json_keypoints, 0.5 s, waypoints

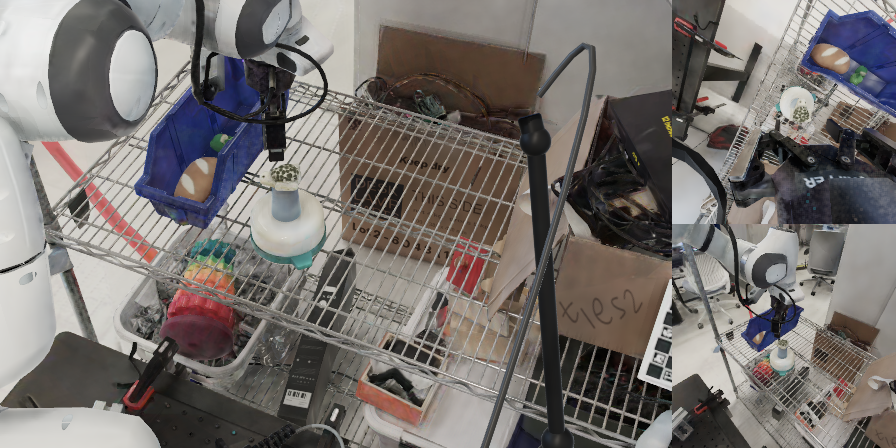R 647 130 228, 0 2 -100, 84 55 2, 81. Camera -176 -396 1079, 61 32 -73, 45 -89 -1
{"arm": {"points": [646.8, 127.3, 348.1, 605.1, 102.6, 227.4, 689.3, 157.5, 228.9]}}

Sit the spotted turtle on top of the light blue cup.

{"arm": {"points": [648.7, 128.0, 349.0, 605.8, 101.3, 229.2, 690.5, 154.5, 228.8]}}
